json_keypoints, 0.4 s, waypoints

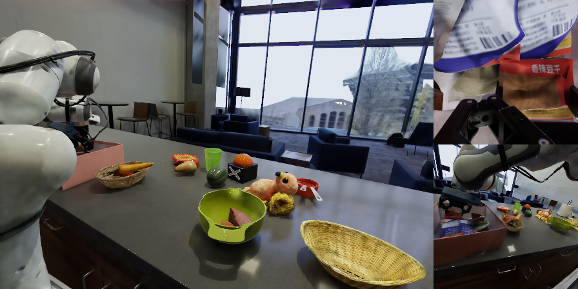R 545 610 63, 16 28 -95, -11 96 26, 70. Camera -127 -444 382, 89 39 -23, 41 -91 4
{"arm": {"points": [525.6, 576.4, 176.6, 550.1, 566.6, 51.2, 540.4, 652.6, 74.7]}}

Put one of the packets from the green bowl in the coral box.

{"arm": {"points": [526.1, 576.9, 172.9, 551.2, 567.4, 47.7, 541.6, 652.7, 70.9]}}
